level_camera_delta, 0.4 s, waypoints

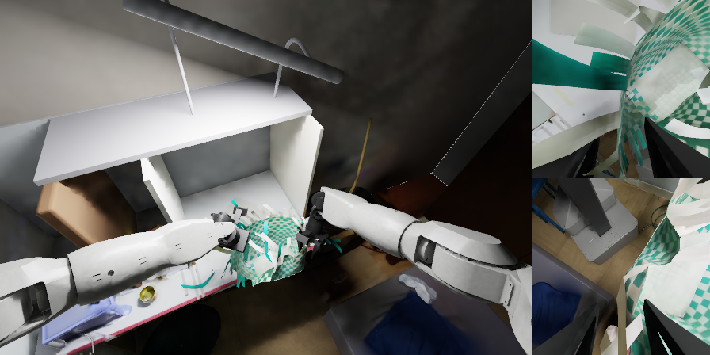R 147 839 383, -24 82 -53, -79 15 59, 48. L -101 772 387, 11 96 26, 96 -3 -29, 48. Base. Camera 958, 0 74 67, 100 0 0

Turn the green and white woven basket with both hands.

R499497504500501501501 L500496504501500500501 B500500500
